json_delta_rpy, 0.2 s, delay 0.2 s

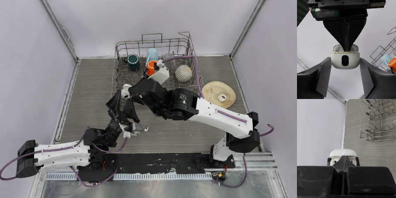R 198 87 397, 81 45 -36, 7 -70 -71, 0. L 181 114 375, 69 -50 52, 9 -66 -75, 54. Camera -172 10 941, 51 2 -86, -1 -100 -3

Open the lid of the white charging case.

{"right": {"position": {"x": -1.4, "y": 0.1, "z": 1.8}, "rotation": {"roll": -0.1, "pitch": 0.0, "yaw": 0.0}}, "left": {"rotation": {"roll": 0.2, "pitch": 0.1, "yaw": -0.1}, "grip": 0.49}}
